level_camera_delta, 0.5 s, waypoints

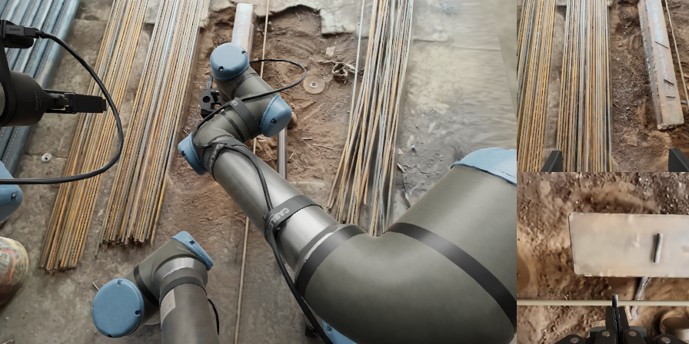R -61 739 355, 0 100 0, 7 0 100, 4. L -337 428 266, 6 88 48, 100 -2 -10, 88. Camera 848, -2 96 29, 100 2 0

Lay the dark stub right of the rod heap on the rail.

R440516498500491500496
